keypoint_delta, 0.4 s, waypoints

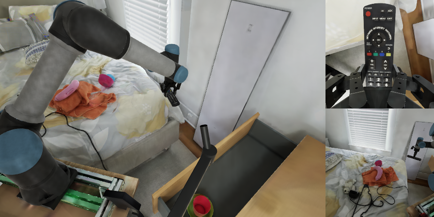R 46 648 860, -1 100 0, 95 1 33, 46. Camera 752, 0 67 74, 100 0 0

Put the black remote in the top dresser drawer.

R652501349538500530465499479
